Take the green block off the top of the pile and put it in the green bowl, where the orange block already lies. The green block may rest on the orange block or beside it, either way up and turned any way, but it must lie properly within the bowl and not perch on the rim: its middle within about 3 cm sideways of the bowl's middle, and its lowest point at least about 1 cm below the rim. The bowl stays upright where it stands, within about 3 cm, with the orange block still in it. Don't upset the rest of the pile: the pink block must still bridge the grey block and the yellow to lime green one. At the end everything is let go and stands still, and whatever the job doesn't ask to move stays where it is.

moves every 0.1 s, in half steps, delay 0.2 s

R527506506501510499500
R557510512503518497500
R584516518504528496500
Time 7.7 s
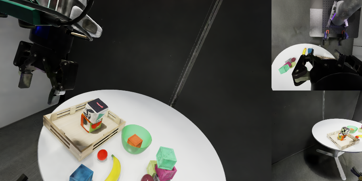C523 R454547322490597477407499537088e379449255

R601518523504532496500
R606520527503534494500
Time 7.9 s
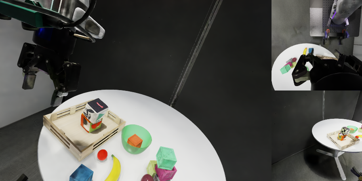C523 R459548322490597479409500542088e381448258

R586516525501528496500
R587516526501528496500
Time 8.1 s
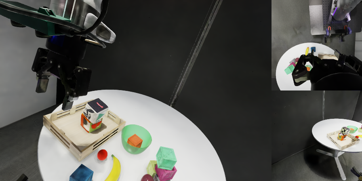C523 R466549323490598481413501549088e384448262

R590516529503530494500
R600516527503534494500
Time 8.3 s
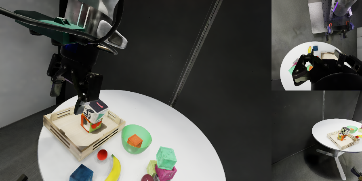C523 R471551325490598482416501554088e388448266

R586512522504528496500
R589514522504530496500
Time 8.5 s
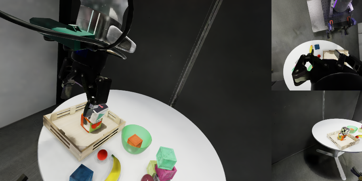C523 R477552326490598484420502560088e391448270

R592516525503530494500
R600518527503534494500
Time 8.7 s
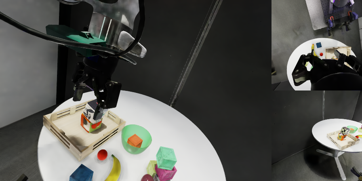C523 R483553327490598485424502565088e394448274

R584516524501528496500
R589518525501528496500
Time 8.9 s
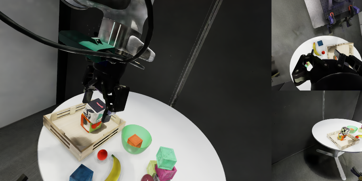C523 R489554329491599487429502570088e398449278

R594520525503530494500
R603520527504532493500
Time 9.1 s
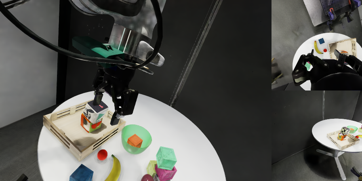C523 R494555330490599488433503575088e401450282

R587516521503528494500
R590518521503528494500
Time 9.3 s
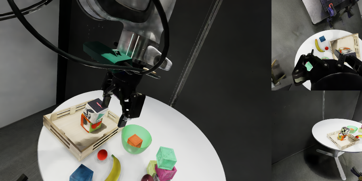C523 R500556332491599490439502579088e405452286

R594520525503530494500
R603522527503532494500
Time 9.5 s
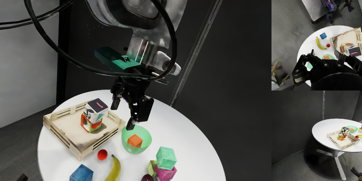C523 R506558333492599491444503583088e408454289

R589520522503526494500
R591524522503528494500
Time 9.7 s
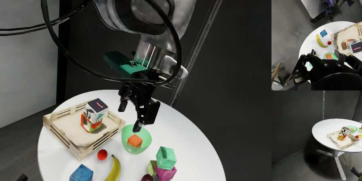C523 R512559334492599493450502587088e412456292

R594526525503530494500
R601526526503532494500
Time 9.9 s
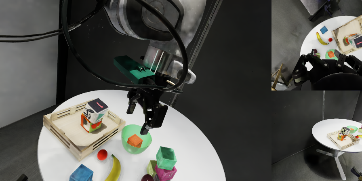C523 R517561335493600494456502590088e415459295

R587522521503526494500
R590528521503528494500
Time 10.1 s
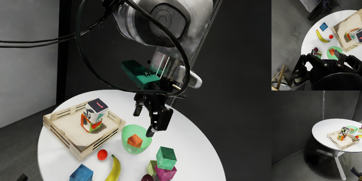C523 R523562337494600496463502593088e419462298

R593530523503530494500
R601532526503532494500
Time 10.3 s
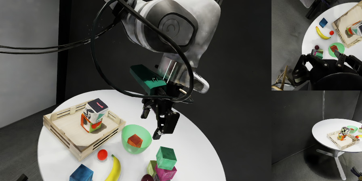C523 R529564338495600497468501595088e423465301

R586528522501526496500
R584536521501524496500
